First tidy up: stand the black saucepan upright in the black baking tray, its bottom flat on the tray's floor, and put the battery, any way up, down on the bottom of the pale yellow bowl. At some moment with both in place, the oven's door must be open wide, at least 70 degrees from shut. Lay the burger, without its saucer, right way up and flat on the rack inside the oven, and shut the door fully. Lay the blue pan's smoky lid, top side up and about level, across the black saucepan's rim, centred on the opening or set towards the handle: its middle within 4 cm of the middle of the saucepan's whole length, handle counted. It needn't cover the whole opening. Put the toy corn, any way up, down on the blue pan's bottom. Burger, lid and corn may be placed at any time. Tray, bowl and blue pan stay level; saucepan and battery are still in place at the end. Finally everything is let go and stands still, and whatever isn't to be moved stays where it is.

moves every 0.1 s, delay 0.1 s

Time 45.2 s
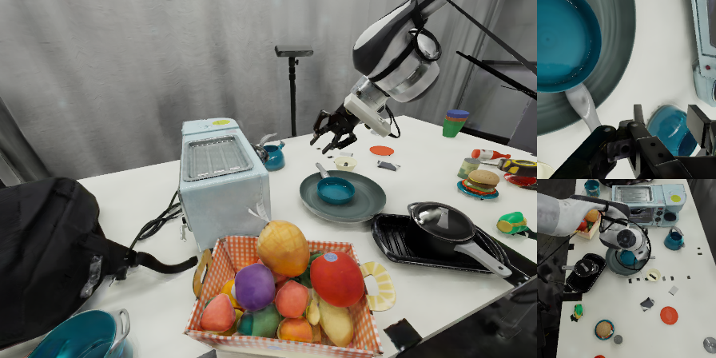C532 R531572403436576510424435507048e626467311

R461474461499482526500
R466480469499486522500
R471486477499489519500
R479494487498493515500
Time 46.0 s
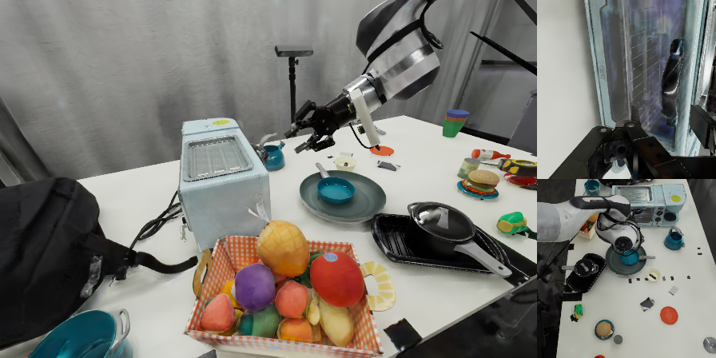C532 R509558381414549487452413489050e634467315

R480504503498499510500
R489508510499501507500
R495510515499502505500
R499509517499503504500
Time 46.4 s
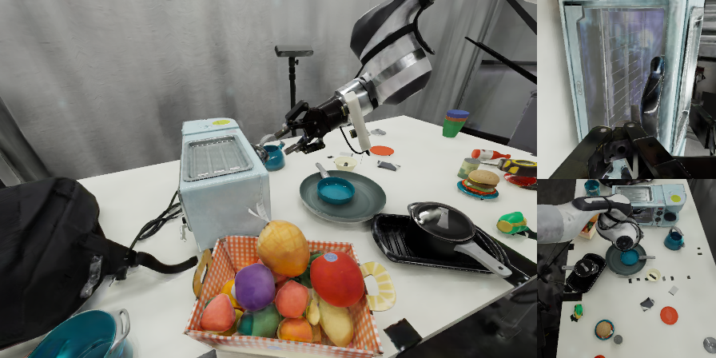C532 R503556376412543482458410487050e633470316

R501508518499504503500
R502508517499504503500
R502508516499504502500
R503509514499503502500
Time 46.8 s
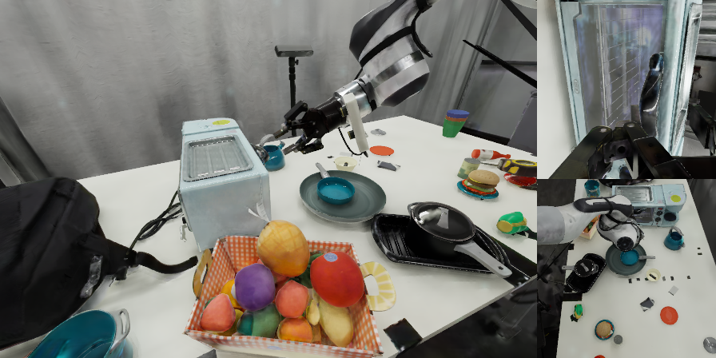C532 R502556377411541483460409488050e633472316

R503508511
R502506506
R501502502
hold
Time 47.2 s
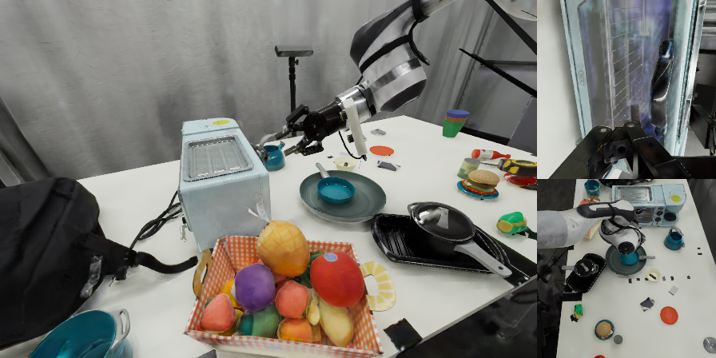C532 R503559381409540485462408489050e632475317

R499498498
R500498498
R501499498
R502499498
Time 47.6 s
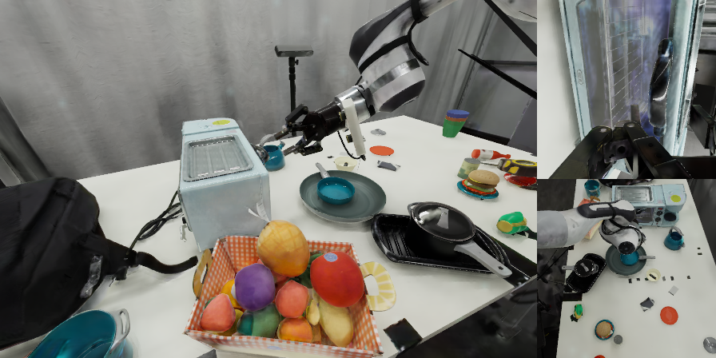C532 R503559381409539485462408489050e632475317

R502499499
R502499499
R502499499
R502499498
R502499498
R501500498
R501500497
R501501497
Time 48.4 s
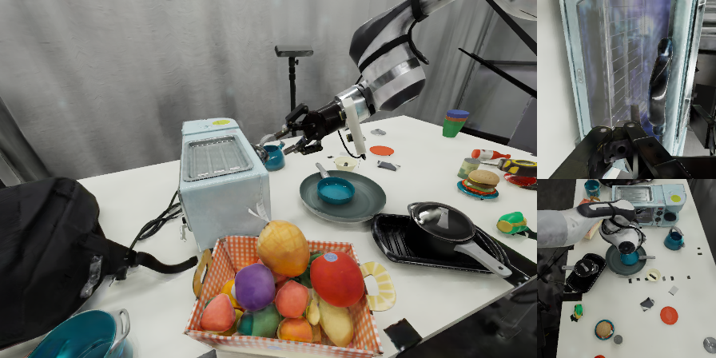C532 R503558381410540485462408489050e632475317

R501501498
hold
hold
hold
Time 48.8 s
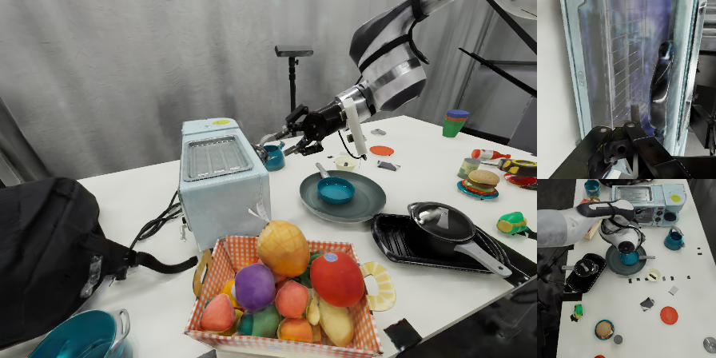C532 R503559380410540484461408489050e632474316

hold
R493504500
R485508500500499500500
R477511499
R471514500
R471515502
R474516504
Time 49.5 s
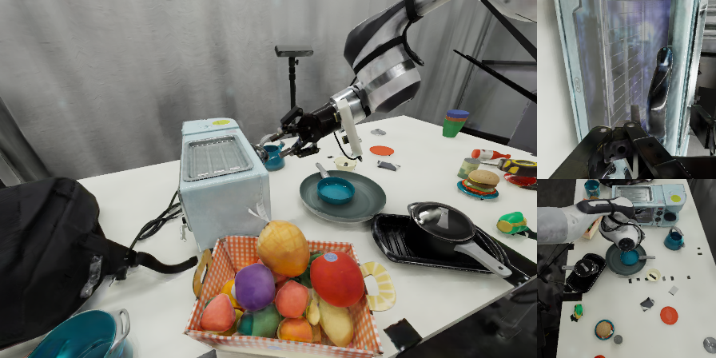C532 R499559378410541483460409489050e629476315

R480516506
R485514508
R489513509
R491512509
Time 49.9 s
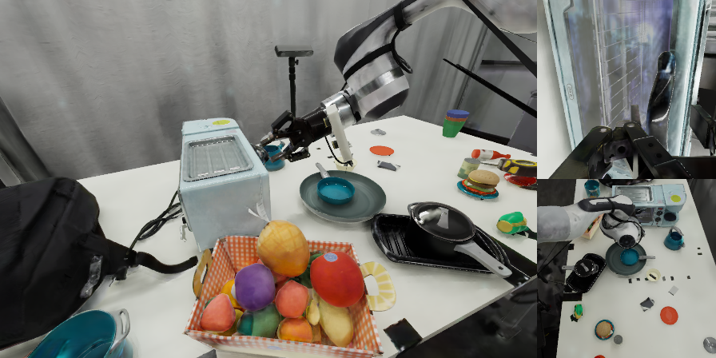C532 R494561377410540483461408490050e625480314

R493511508
R494510507
R496509507501500500460
R496509507501500499460
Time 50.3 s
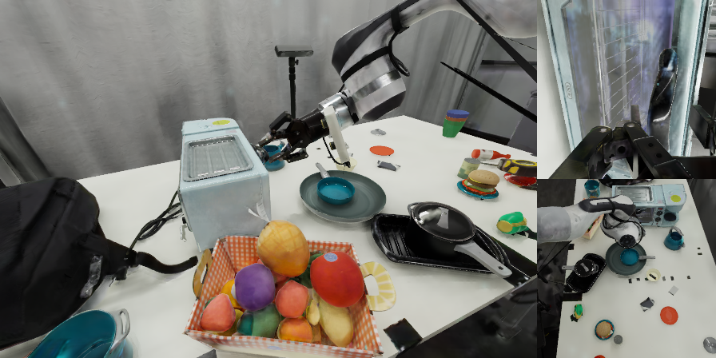C532 R493562378410540483461408490049e624481314

R497509507501499499460
R497508506501500500462
R497505505501500501472
R497503505501500501477
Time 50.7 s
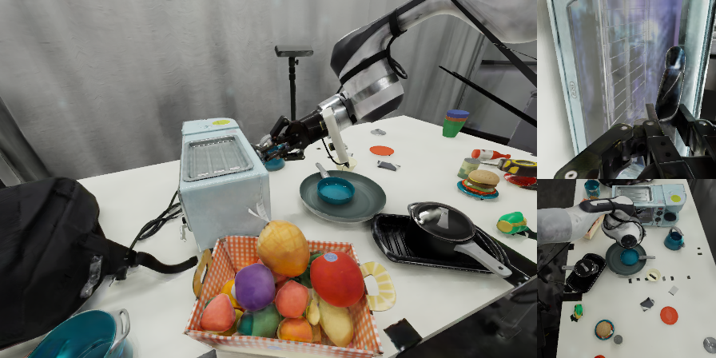C532 R492563378410541482460409489024e623483314

R497503505501501501476
R497503505502501501476
R497503505
R497503505
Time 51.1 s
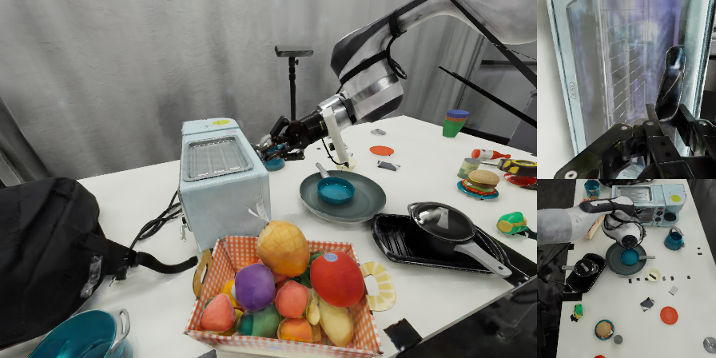C532 R492563378410541482461409490024e624484314

R497503505
R497503505
R502505506501501504490
R507506508500501508490
R513508510498501512490
R518510511497502515490
R521513512497502517490
R522514513497502518490
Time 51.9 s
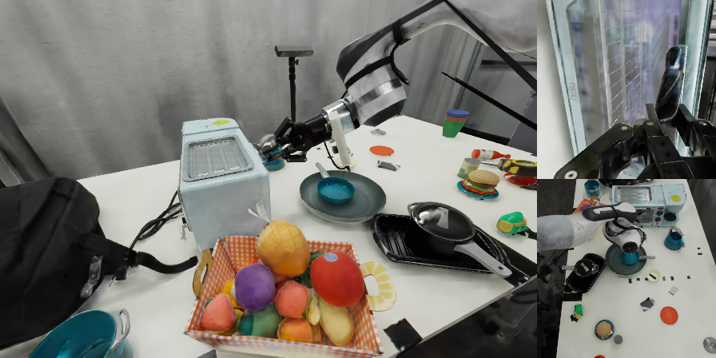C532 R495564379408533480468406492024e627487316

R523516513497503518490
R522517513497503517490
R522519512498504516490
R521520512498504516490
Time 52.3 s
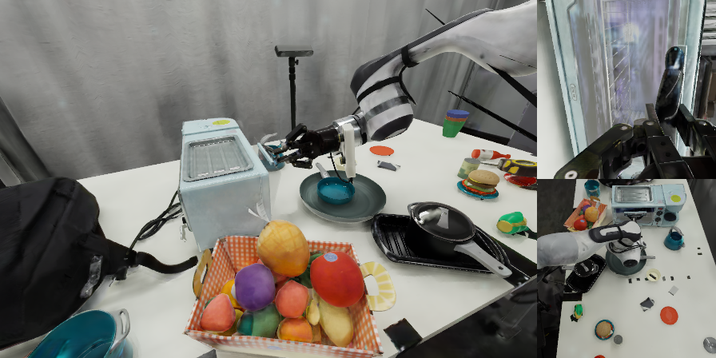C532 R501567381404516478484401498024e632495320

R519520511499504514490
R517519511499504512490
R512516509501503508490
R508513507502503504490
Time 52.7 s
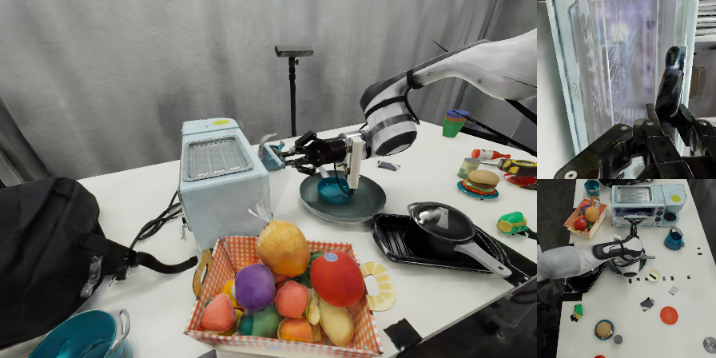C532 R505569382402502478497400503024e636503320

R504510506503503502540
R503509506504504500540
R502508506504504500540
R501504506504503500540
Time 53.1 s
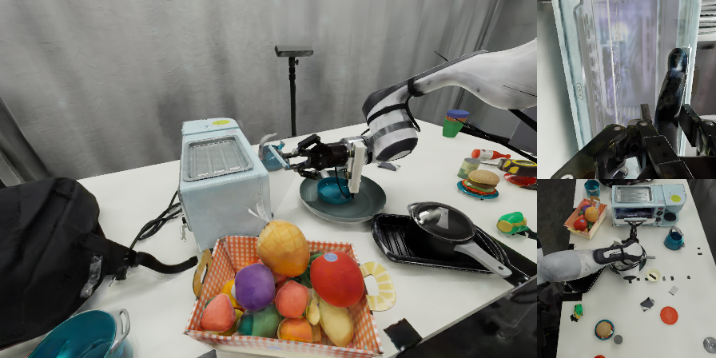C532 R506572382402500478499400503037e636507320

R500497506503503501534
R500494506502502501525
R499492506501502501516
R499492505500502501507
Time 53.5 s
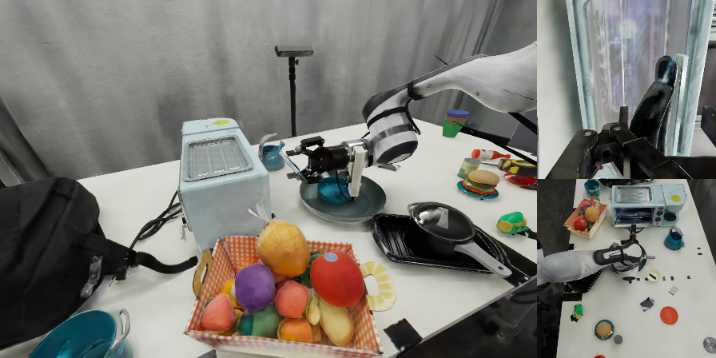C532 R507574383402501480499400501072e636508320

R499493504
R500493503
R501494502
R501495502
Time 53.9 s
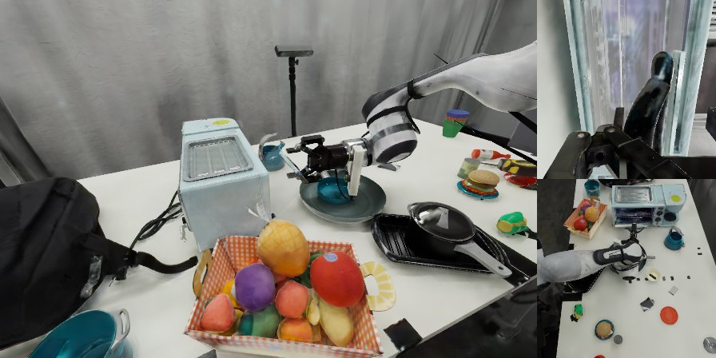C532 R506574383402501481499400500076e636507320

R502496501
R502498500
R502498499
R504504500501499496500
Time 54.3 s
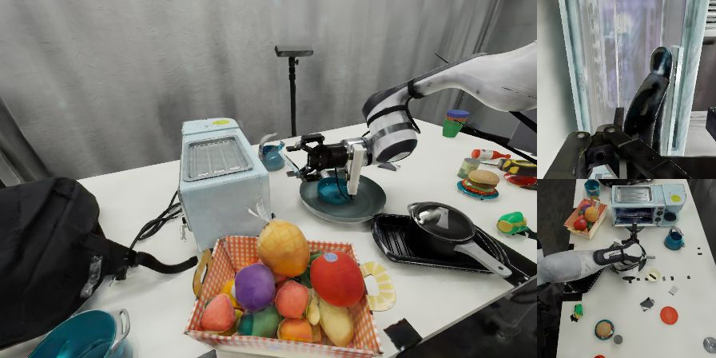C532 R506573384402500482500400501076e636507320

R505509500503499492500
R507516500504499487500
R508522498505498483500
R508526494506497481500
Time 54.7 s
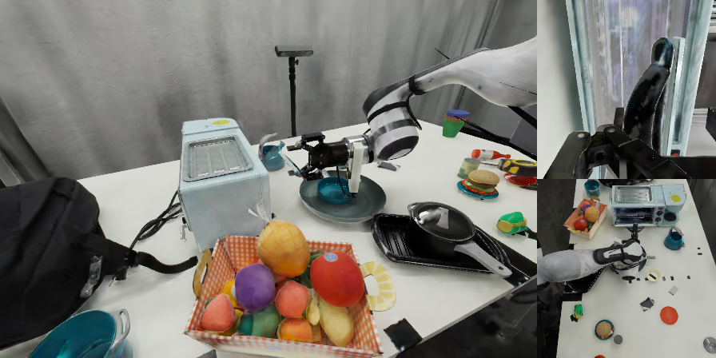C532 R508574386401505484495400499076e637505321

R507528491506496479500
R505529487505496479500e484474495
R503529485505496478500
R503525480504496480500
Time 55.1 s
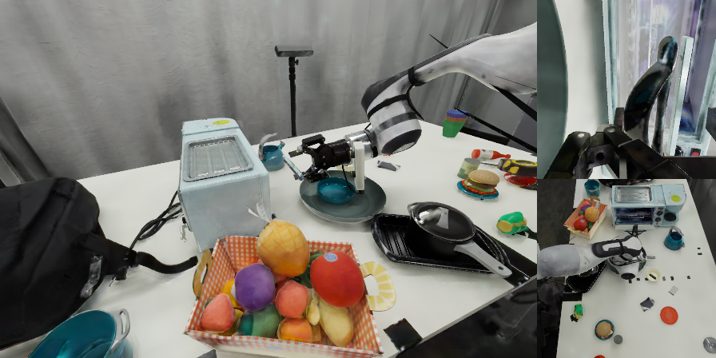C532 R510580387403521485480402493076e636498321

R503520476503497482500
R505514471501497486500
R507510467500497489500
R509508465499498491500
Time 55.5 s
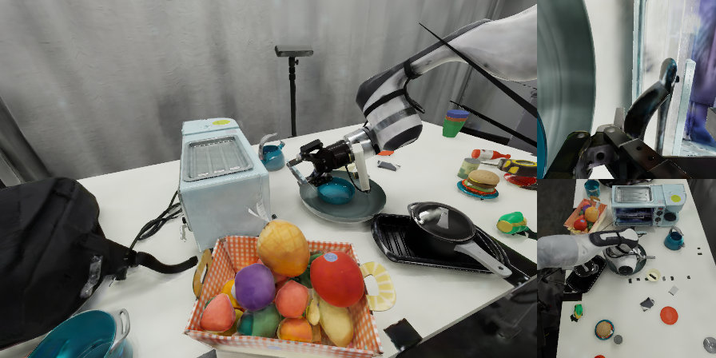C532 R512584383408535485466407489076e634491320

R510506465500498493500
R513503466501497494500
R516500468501497494500
R522496476501498495500
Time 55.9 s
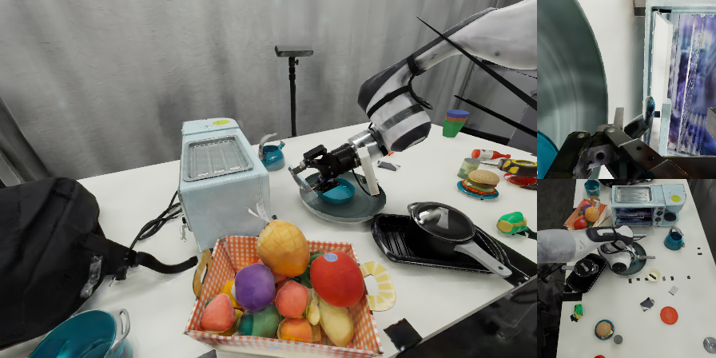C532 R515586376410542485460409489076e635484320

R526493482501498496500
R525492487501498496500
R522492490500498497500
R512494491
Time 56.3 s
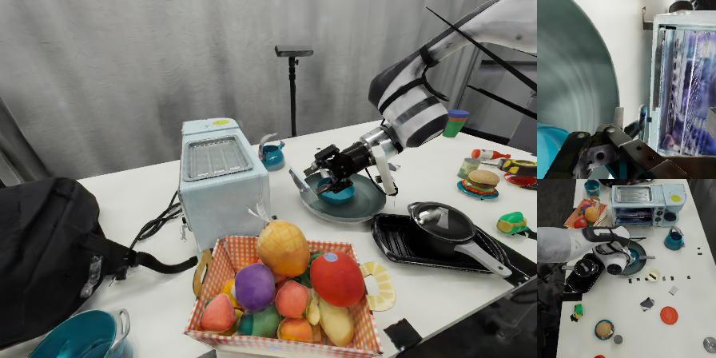C532 R523585373412546486456411488076e639477320

R503496490
R496498490
R492500491
R491500493
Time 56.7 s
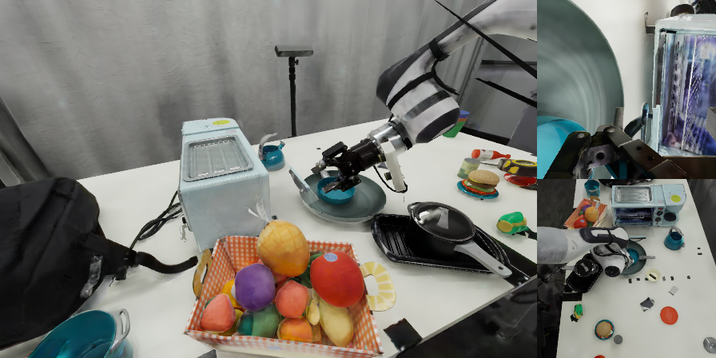C532 R527584372413547485455412488076e642473320

R491500494
R491500495
R492500496
R495500499
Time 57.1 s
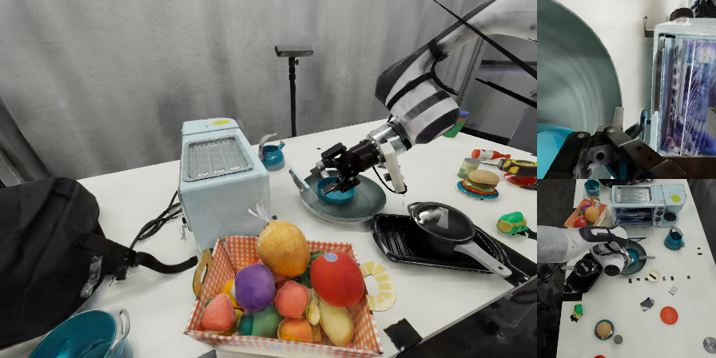C532 R526584370413547484455412488076e641473320

R497500502
R499500504
R500500504
R501501503
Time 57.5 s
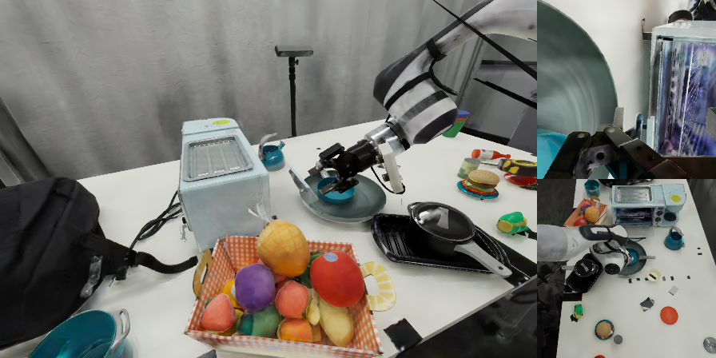C532 R525584370413547484455412487076e640473319

R501502502
R501502501
R501502500
hold
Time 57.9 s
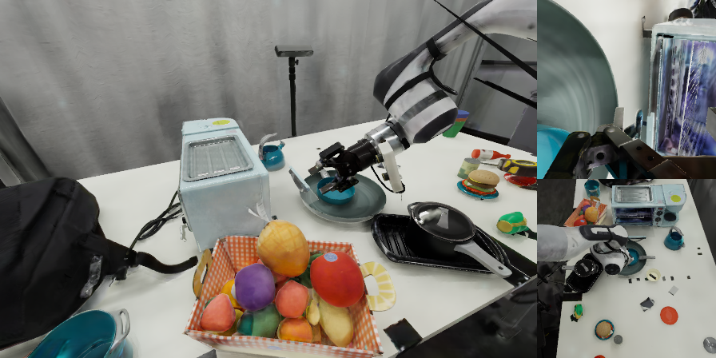C532 R525583371413547484455412487076e640473319

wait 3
R509498500
R518496501
R539490504497502500500
R558484504494504499500
R575480504489508498500
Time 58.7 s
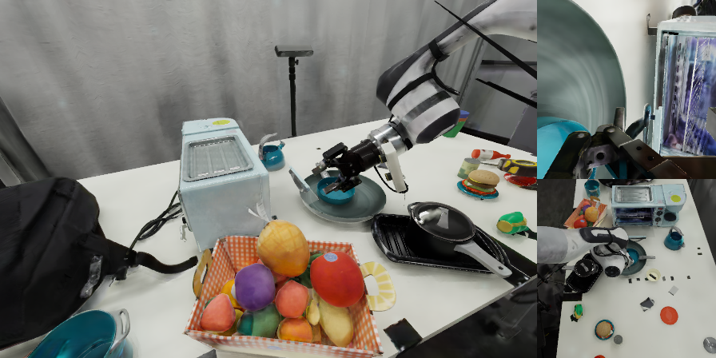C532 R529584372413547485454412488076e643472320

R583477502484512497500
R576478498483513497500
R565481493484512496500
R547484489487509497500
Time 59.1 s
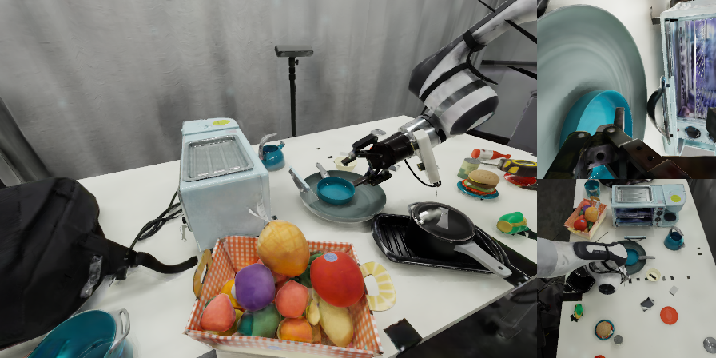C532 R551582377412547490452412505076e654465319

R534487487489507497500
R535488489488508497500
R542488491485510497500
R558488495480515497500
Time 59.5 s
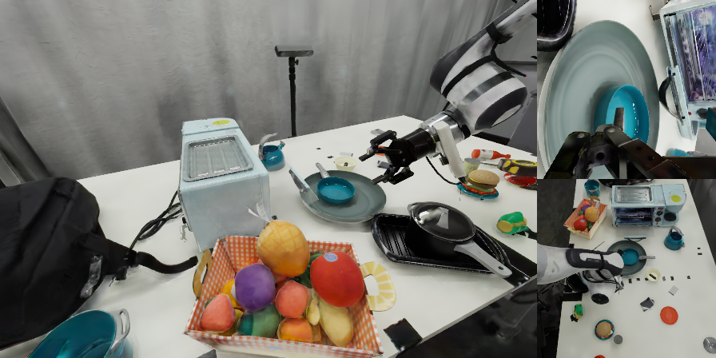C532 R562580377413548492451415520076e659459317

R572486498476519498500
R574486498475520498500
R570486497476520499500e522470481
R554487494480516499500
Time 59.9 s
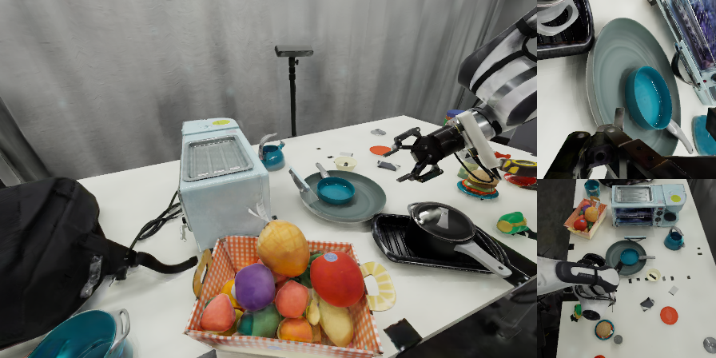C532 R581580379413549497455423546076e665454315

R539488492484513499500
R529489491486511500500
R527490491487510500500
R540491493483514501500
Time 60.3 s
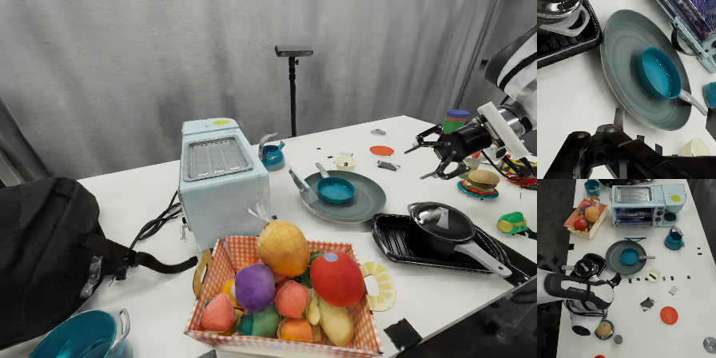C532 R594579380413550502462432563076e669450312

R554492496479518501500
R569492499474522502511
R578492500471525503511
R583493500470526504509
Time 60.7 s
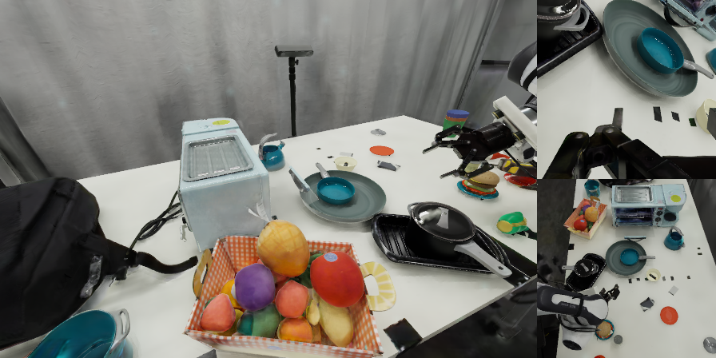C532 R610580382414551507476447581082e674448311

R583495499470525505500
R577497497472522505500
R571499496474519506500
R556499496479515505500
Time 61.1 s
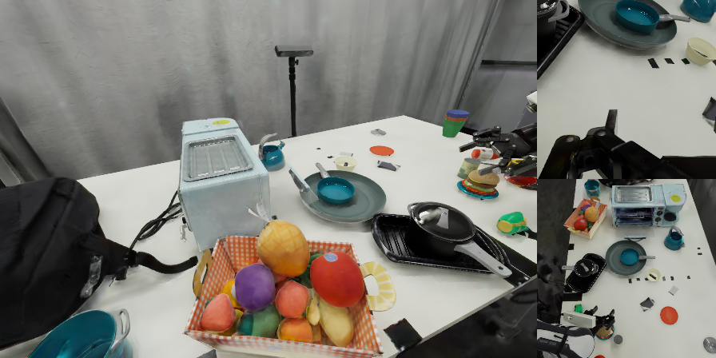C532 R637580384415550517502472596087e682448308

R545500498483511505500e514503498
R531501498487507504500
R523503499490505503500
R525508499490505503500
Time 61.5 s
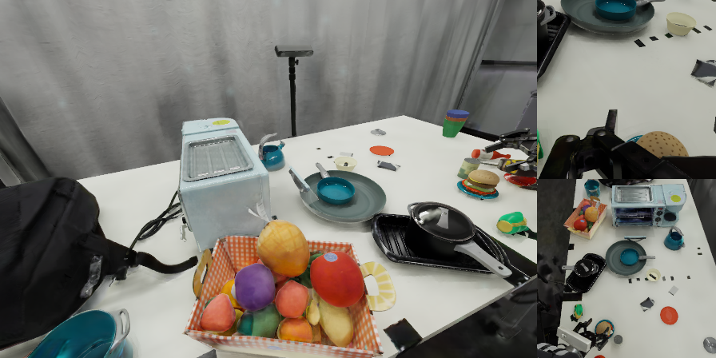C532 R652580385416549521517487598087e687448307

R530511500489505503500
R529513500490504504500
R525514500491504504500
R514511499494502503500
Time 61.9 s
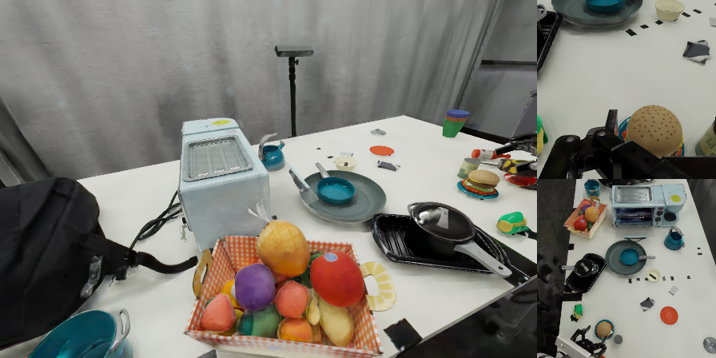C532 R661582386416550523524495597087e689450308

R505508497496500503500
R499504496497498502500
R498501496498498502500
R498500496498498502500
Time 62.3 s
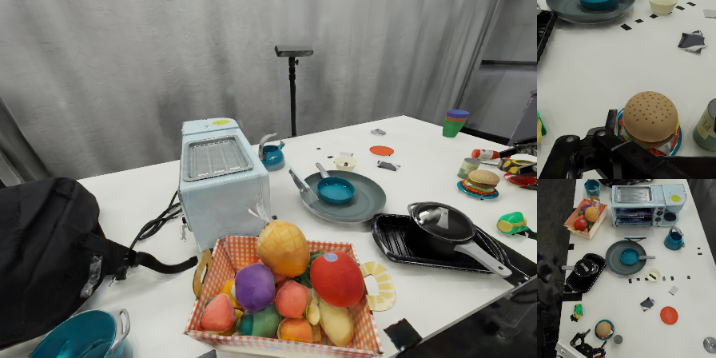C532 R664584386416549524526498597087e691453309

R498500496498498501500
R499501496
R499501498
hold
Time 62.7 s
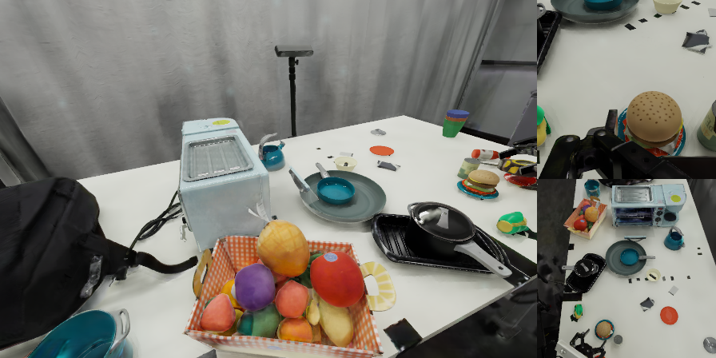C532 R664584385416549521524500597087e691453309

hold
hold
hold
hold
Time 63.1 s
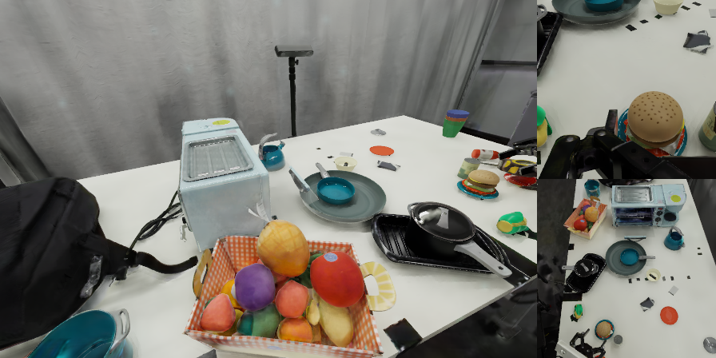C532 R663584385415549521524500597087e692453309

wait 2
R495507501
R491513502
R484525504
R479535506
R480538508
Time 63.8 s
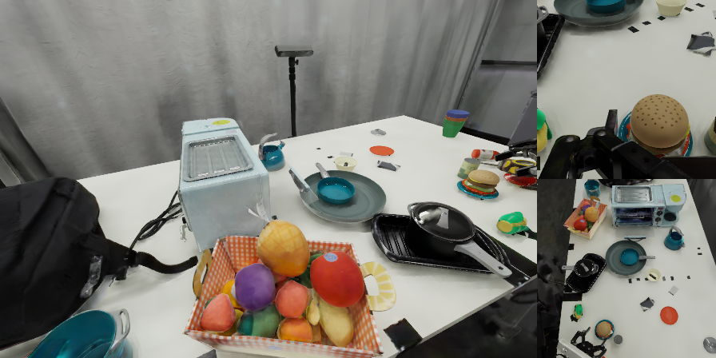C532 R660586385414548520523502597087e692455310

R482537509
R486531510502502498500
R490525510503503498500
R494519510503503497500
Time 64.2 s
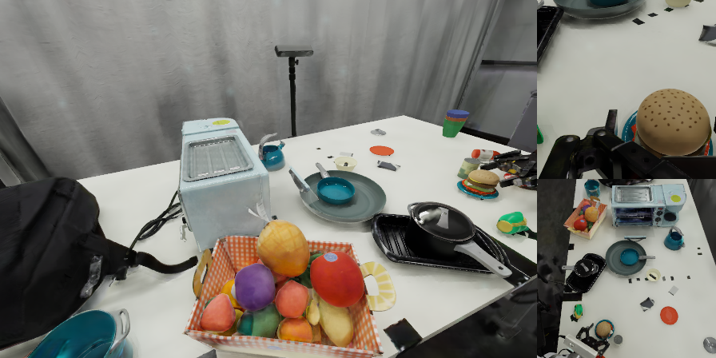C532 R655595385414547518522504597087e692462314

R497516509503503497500
R498513508503502497500
R498511507503502497500
R498510506503502496500
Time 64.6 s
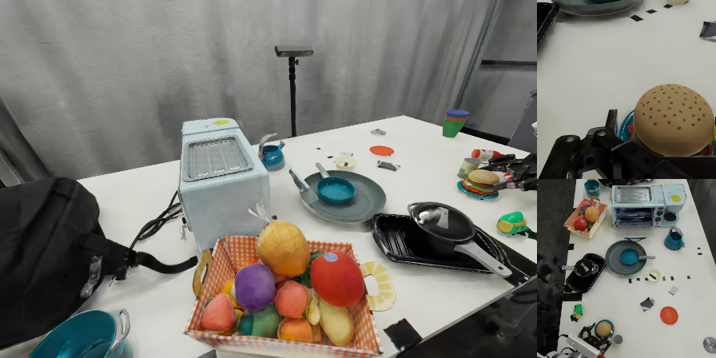C532 R653598386413546519523504597087e692464315

R499509506503502496500
R499508505503502496500
R499507505503502497500
R500507505503502497460
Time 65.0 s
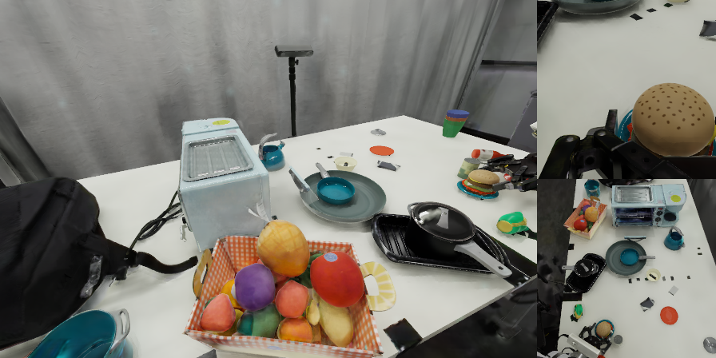C532 R653598387414547519523503597087e692465315

R499506503502502497460
R500505501501501498460
R500503499500500499460
R502501498500500499460
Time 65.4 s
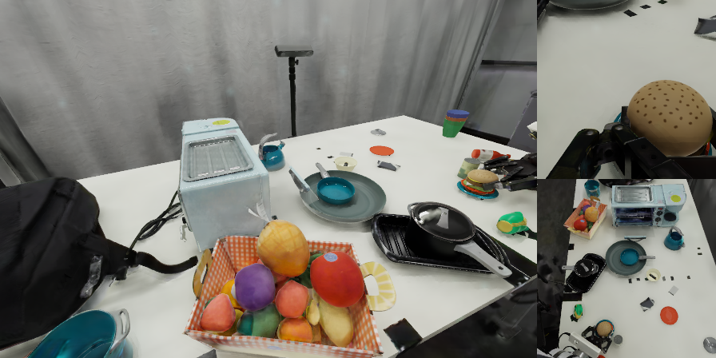C532 R653600388415548522525500597065e691465316

R502502497500500499460
R502502497499500499460
R502502497499500499460
R502502497
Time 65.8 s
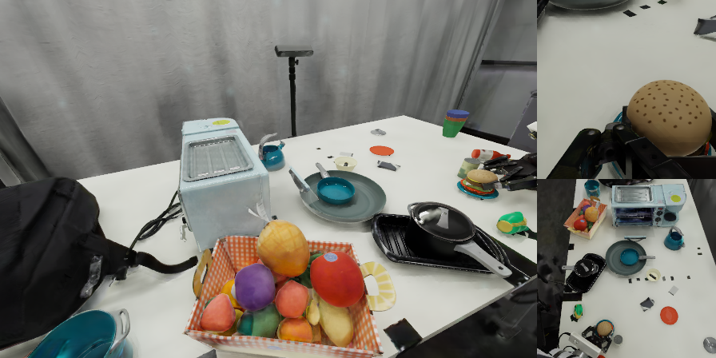C532 R652600388415548522525500597064e690465316

R502501497
R502501497
R502501497
R501492497
R499483497
R484472494
R469462492499499500490
R446456488499498501490
R429454485499497502490
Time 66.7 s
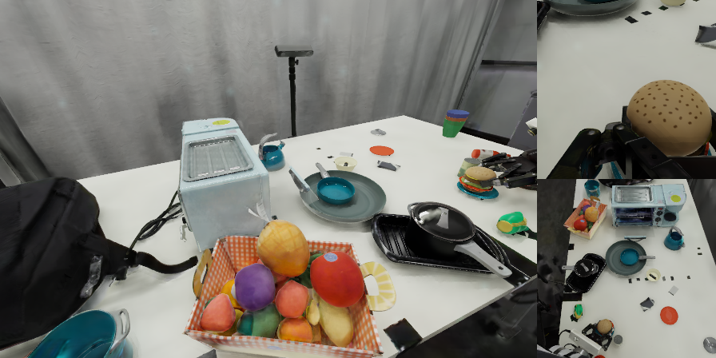C532 R648596388415548522524500597064e688462315

R418457482499496502490
R415460480499495502490
R415464480499495503490
R417467481499495503490
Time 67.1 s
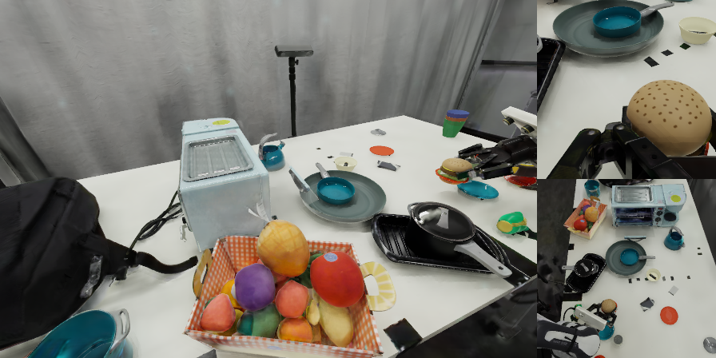C532 R624586385413545518520500598064e679454314

R419469482499495504490e468482492
R419471484499495504490e468487494
R418473485499494504490
R417474486499494504490
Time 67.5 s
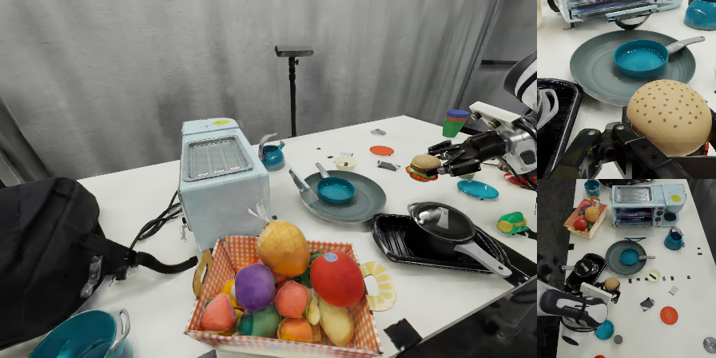C532 R598580381410542512514500599064e669451313

R416475488499494505490
R416476492499494505490
R418480495499495505490
R420484497499495505490
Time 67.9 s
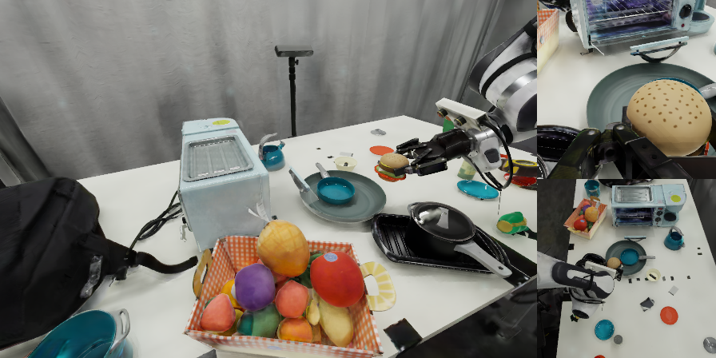C532 R572575375408539505506500600064e659451313

R431488499498497505490
R441491502498498505490
R456493505498499505490
R467493508498500504490
